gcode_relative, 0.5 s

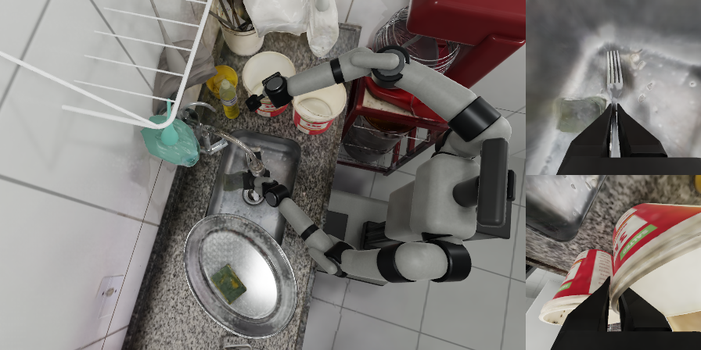R 472 -289 154, -16 -20 -97, 63 -77 6, 10. L 533 -69 -81, 33 -49 -80, -91 -38 -15, 8. Camera 401 246 1197, 7 -24 -97, -97 -22 -1

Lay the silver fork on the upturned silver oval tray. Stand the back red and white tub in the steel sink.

T1 G91 G1 X1.9 Y0.6 Z6.2 A-0.1 B-0.2 C0.2 S0.0
T2 G91 G1 X-1.4 Y3.1 Z10.4 A0.0 B0.0 C0.0 S0.0
